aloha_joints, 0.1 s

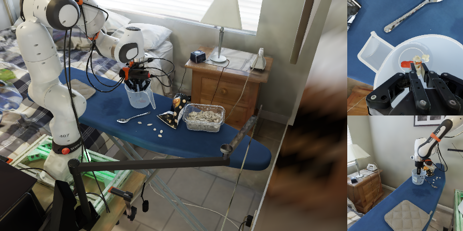R joints -9 -6 -4 -149 -2 144 -28, 420 -98 52, -1 0 -100, -30 95 0, 17. Camera -690 -792 914, 72 32 -61, 41 -91 0
[-0.163, -0.099, -0.066, -2.602, -0.041, 2.509, -0.486, 0.19]

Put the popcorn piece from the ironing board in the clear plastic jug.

[-0.159, -0.106, -0.068, -2.608, -0.041, 2.508, -0.486, 0.00]
